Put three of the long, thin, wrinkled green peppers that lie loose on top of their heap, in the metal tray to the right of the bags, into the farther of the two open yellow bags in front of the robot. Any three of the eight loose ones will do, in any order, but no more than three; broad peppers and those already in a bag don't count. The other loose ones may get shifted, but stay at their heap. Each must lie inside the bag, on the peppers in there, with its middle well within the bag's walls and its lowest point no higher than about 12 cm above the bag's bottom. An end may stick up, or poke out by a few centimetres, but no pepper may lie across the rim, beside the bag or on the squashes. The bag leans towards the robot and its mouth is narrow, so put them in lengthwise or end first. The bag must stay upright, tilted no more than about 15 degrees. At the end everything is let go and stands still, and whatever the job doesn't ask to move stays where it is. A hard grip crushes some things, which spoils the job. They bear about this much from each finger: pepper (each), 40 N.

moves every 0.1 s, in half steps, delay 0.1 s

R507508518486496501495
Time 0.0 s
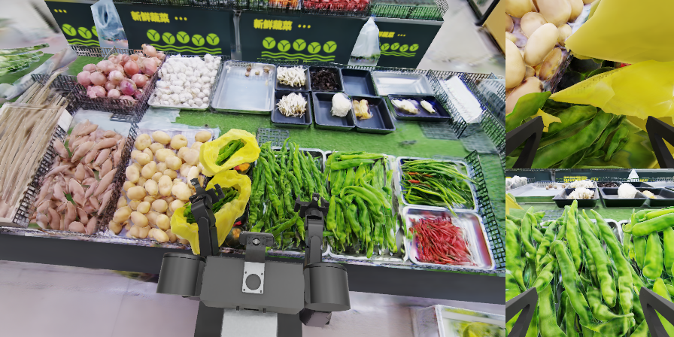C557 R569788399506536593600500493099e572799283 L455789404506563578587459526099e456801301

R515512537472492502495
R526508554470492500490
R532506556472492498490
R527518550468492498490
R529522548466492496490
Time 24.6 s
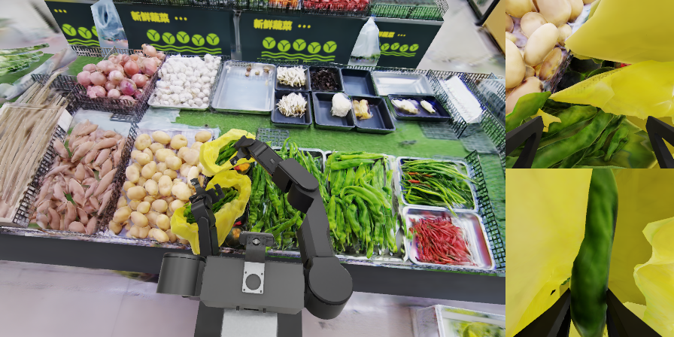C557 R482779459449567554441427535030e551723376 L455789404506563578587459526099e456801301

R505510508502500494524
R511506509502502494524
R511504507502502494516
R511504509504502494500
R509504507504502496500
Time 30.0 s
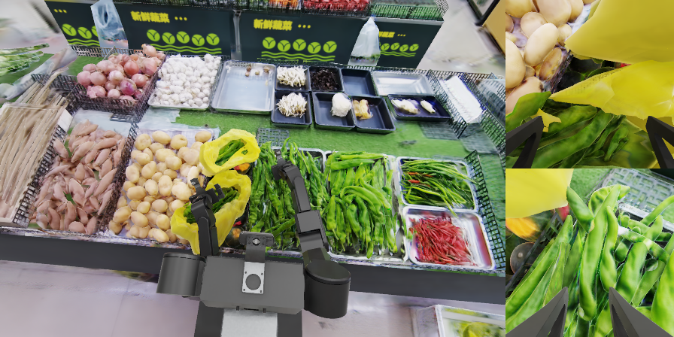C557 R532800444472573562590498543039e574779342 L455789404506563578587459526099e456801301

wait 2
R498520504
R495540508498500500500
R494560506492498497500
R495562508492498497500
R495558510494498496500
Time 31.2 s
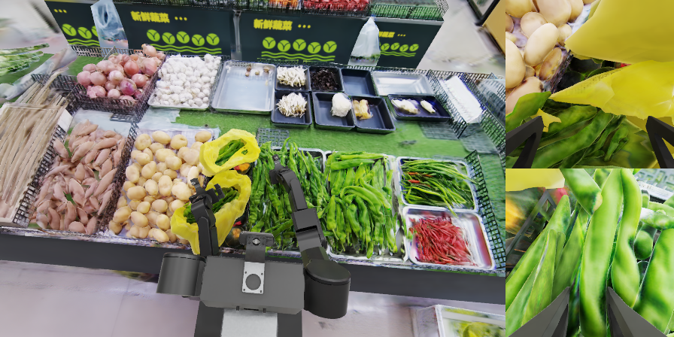C557 R530815447470574560590502543033e571778344 L455789404506563578587459526099e456801301

R504502502500500496490
R506500502500500496490
R504500502500498496490
R504500502500500496490
R504500502500500498490
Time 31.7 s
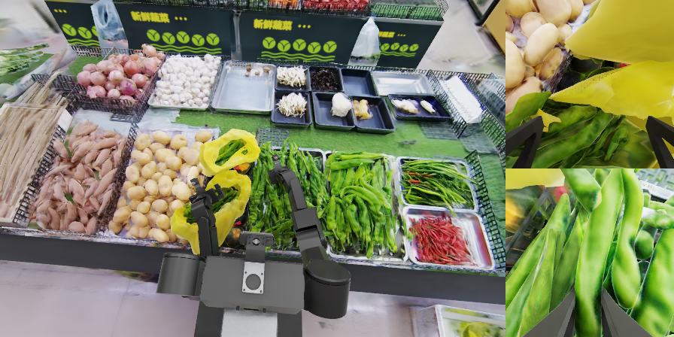C557 R530815447470574560590501543021e571778344 L455789404506563578587459526099e456801301

R502500500500500500495
R504500500500500500495
R505468492504498500495
R509438483508498499505
R507396491514492497500
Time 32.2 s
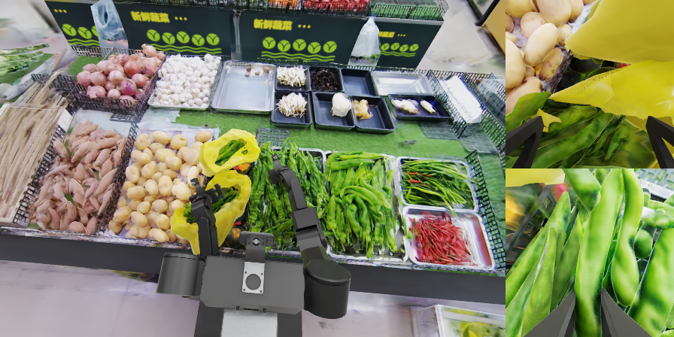C557 R530812446472575559590499544021e572778345 L455789404506563578587459526099e456801301

R508382493514486495500
R506378506517480489500
R505374514519474483500
R503386518519472481500
R499408516517472481500
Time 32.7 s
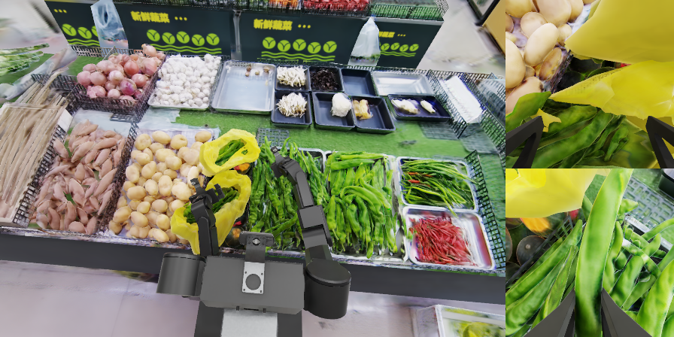C557 R530790445469574559580487558021e577774347 L455789404506563578587459526099e456801301

R499434512513472481500
R499446514513472479500
R503464512507484487500
R509488507
R508504499
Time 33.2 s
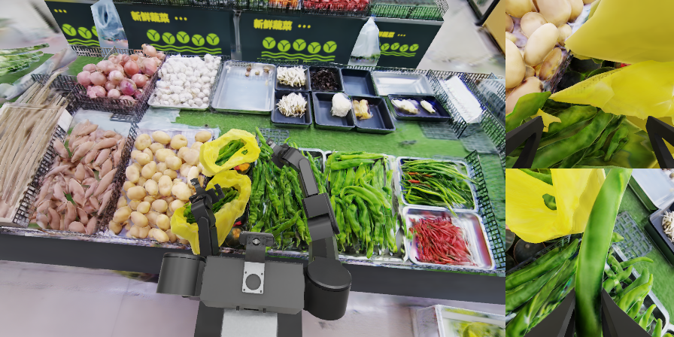C557 R528775448467573560563469571021e582763354 L455789404506563578587459526099e456801301

R508506497
R506504498
R506502498
R506502500
hold
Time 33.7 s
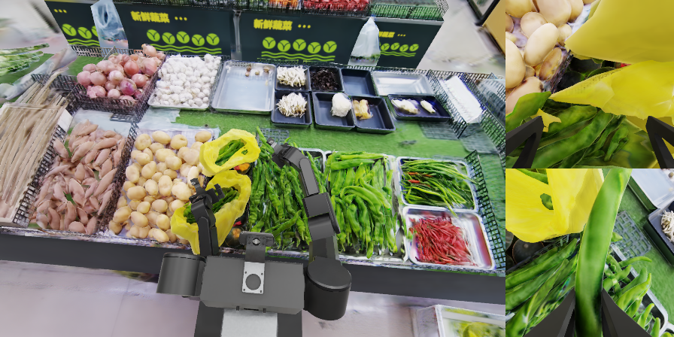C557 R529775448468573560563470571021e582763355 L455789404506563578587459526099e456801301

hold
hold
R494480498505488492500
R488458499511476483500
R484442505515470481500
R483422513519470481500
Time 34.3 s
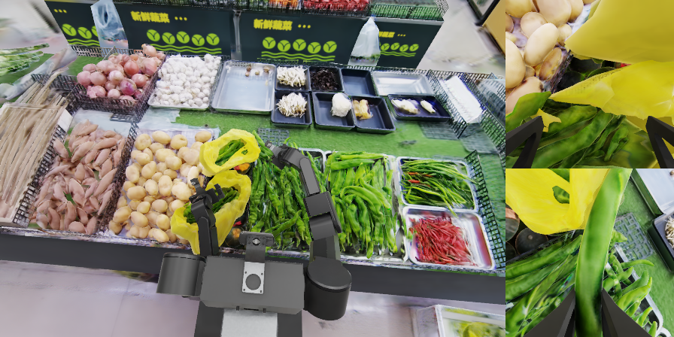C557 R528775446466575557552464577021e583761356 L455789404506563578587459526099e456801301

R483434511519472481500
R485454509517472479500
R489466509514474477500
R489466513514474477500
R487472513517474479500
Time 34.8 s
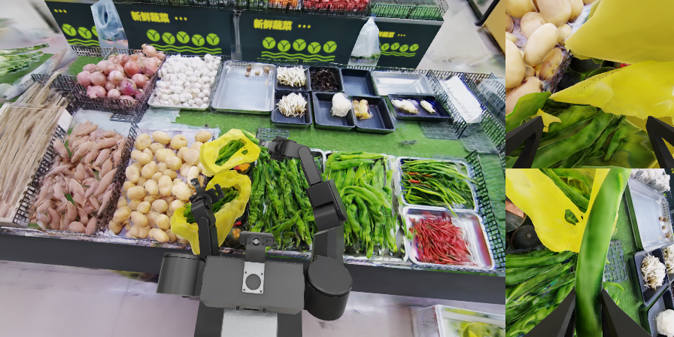C557 R522762447461572558523447582021e585748362 L455789404506563578587459526099e456801301

R485480513517474479500
R487490511516474477500
R487492511516474477500
R485492511516472477500
R485492513516472477500
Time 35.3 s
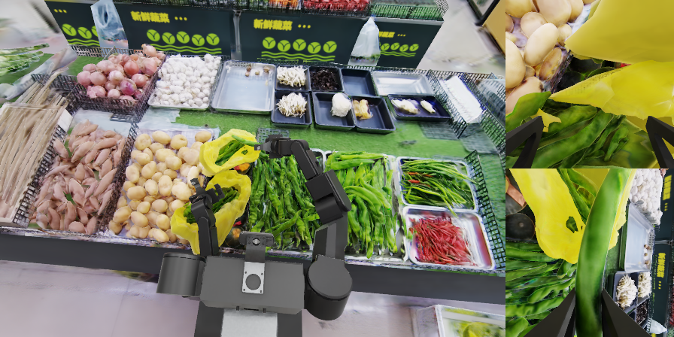C557 R517760448459571557492434575021e586737367 L455789404506563578587459526099e456801301

R483494515516474477500
R483494515516474477500
R479496515518474477500
R475494516518474477500
R461500517517472479500
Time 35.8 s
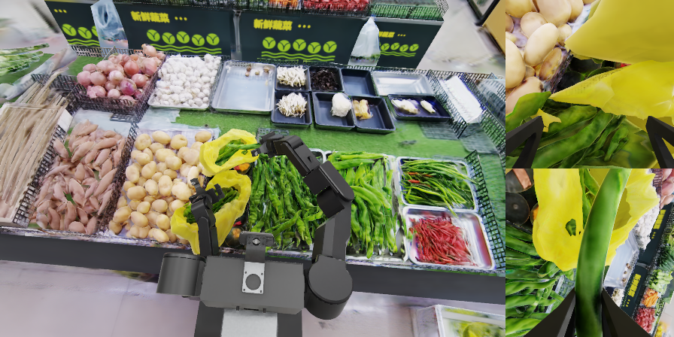C557 R512761451457570557462429559021e583726371 L455789404506563578587459526099e456801301

R455504521519472479500
R435516520517472481500
R425526519517472483500
R443522518511480487500
R451528517509482485500
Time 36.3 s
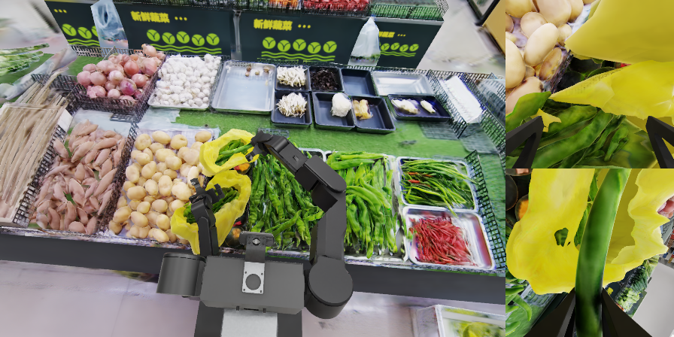C557 R501766455454569556440429537021e574719374 L455789404506563578587459526099e456801301

R454524525515482485500
R447526522513484485500
R451526513509486487500
R463524511507488489500
R475520510505492492500
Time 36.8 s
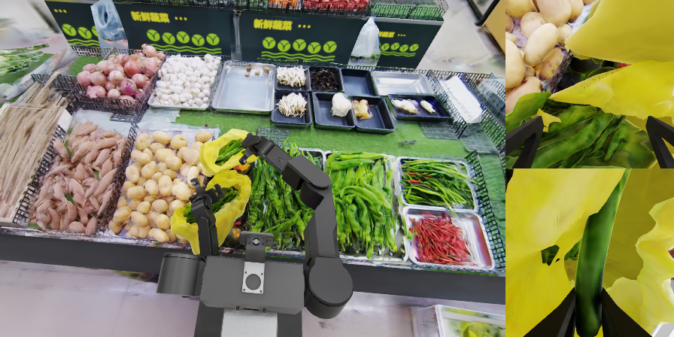C557 R491773459452568555429433522021e561719376 L455789404506563578587459526099e456801301

R479516509506494494500
R476510506506494494500
R474512502504494494500
R474514500504492496500
R476512500504494496500
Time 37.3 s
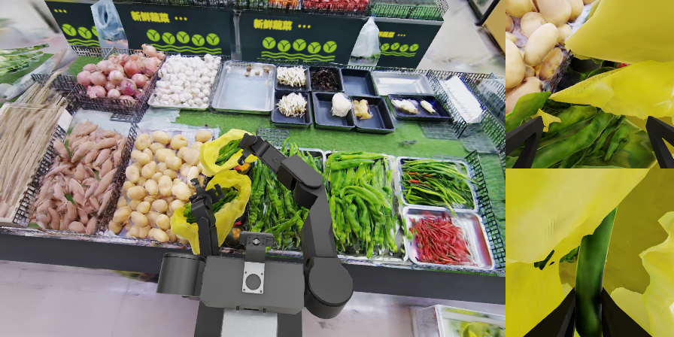C557 R489776462453568556425435516021e555719377 L455789404506563578587459526099e456801301

R480514499502494496500
R478510499502494496500
R482506499502498496524
R484502497502498498524
R486500495502496498516
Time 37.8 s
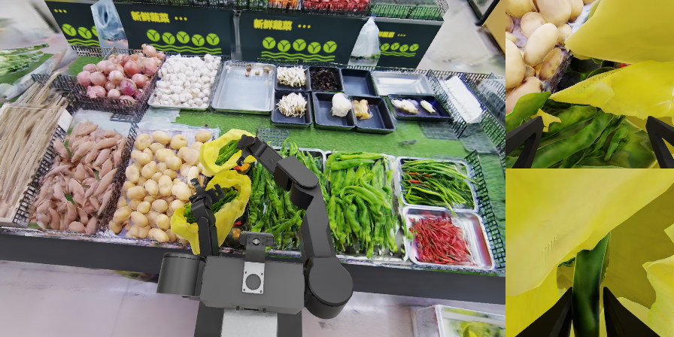C557 R487778462453569555424437514035e551720376 L455789404506563578587459526099e456801301

R486500495
R486500497
R486498497
R486498495
R490500497
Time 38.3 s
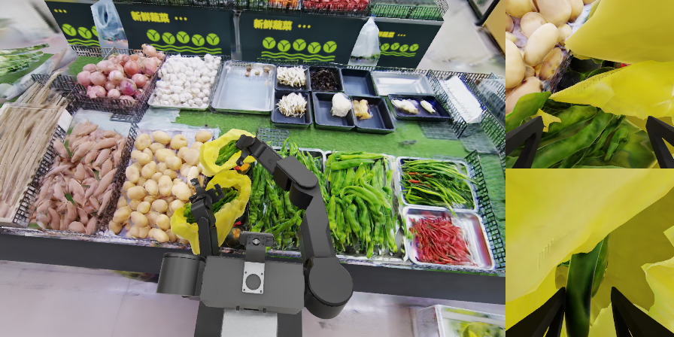C557 R486778462453569555423437513043e550720376 L455789404506563578587459526099e456801301

R494500498
R496500498
hold
hold
hold
R517482489495512508500
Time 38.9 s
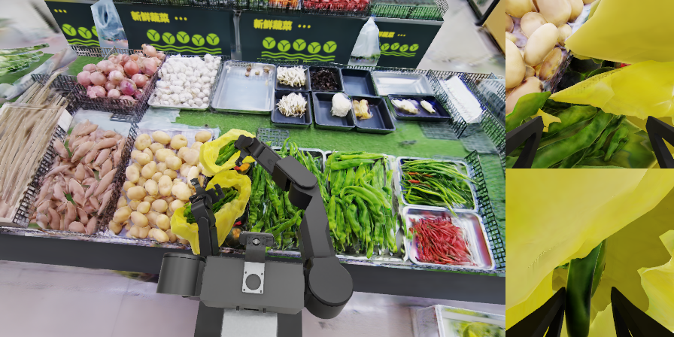C557 R485778462453569555423437512043e551720376 L455789404506563578587459526099e456801301

R533466478487524515500
R538436465486524525500
R550422471487526523500
R548408467490522525500
R546396465489520523500
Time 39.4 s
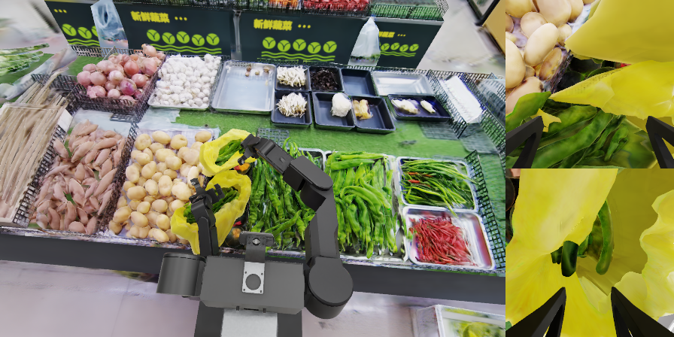C557 R495771456458571557436433536043e565720376 L455789404506563578587459526099e456801301

R546386467493516520500
R551378477497516518500
R531414488501508512500
R512454497504500506500
R504486498
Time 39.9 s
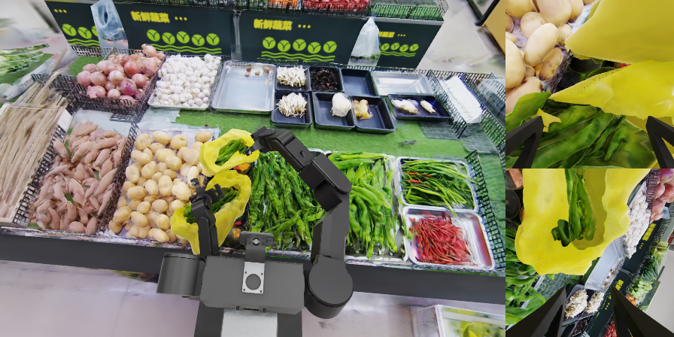C557 R504752450457570558450429549043e579718373 L455789404506563578587459526099e456801301

R504488498
R504490500
R504492500
R506496500
R508496499
R506496502
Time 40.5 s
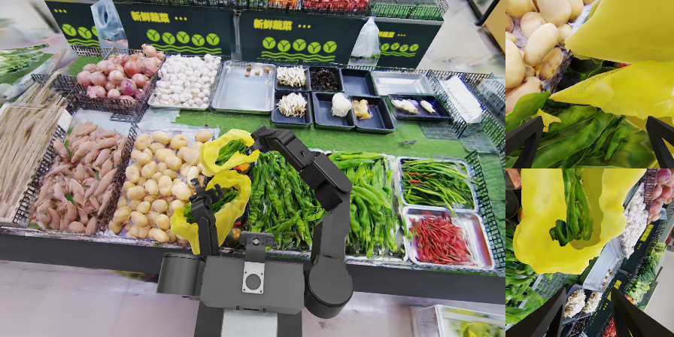C557 R504751450457569558450428548043e580717373 L455789404506563578587459526099e456801301

hold
hold
hold
hold
hold
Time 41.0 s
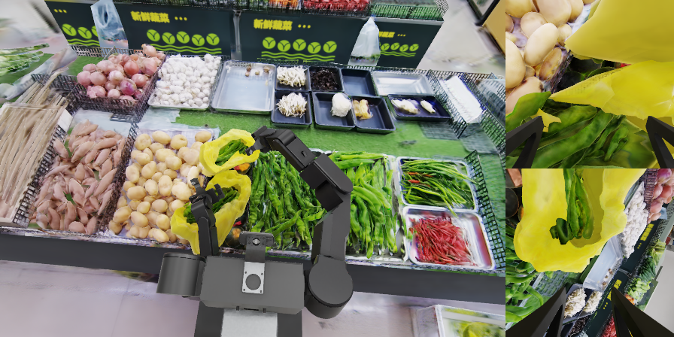C557 R505751450457569558450428548043e580717373 L455789404506563578587459526099e456801301

hold
hold
hold
hold
hold
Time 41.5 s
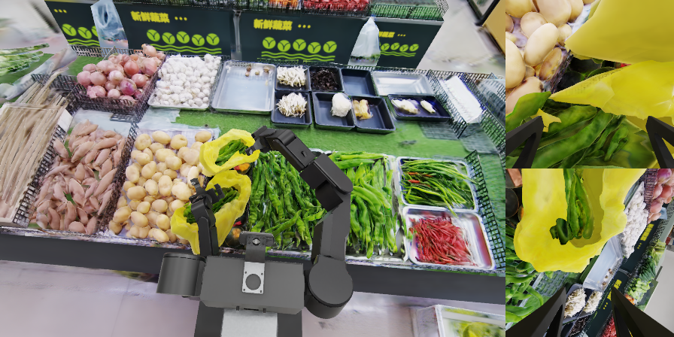C557 R505751450457569558450428548043e580717373 L455789404506563578587459526099e456801301

hold
hold
hold
hold
hold
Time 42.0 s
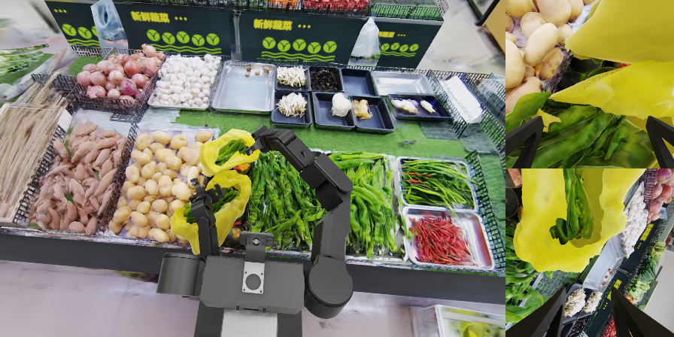C557 R505751450457569558450428548043e580717373 L455789404506563578587459526099e456801301

done
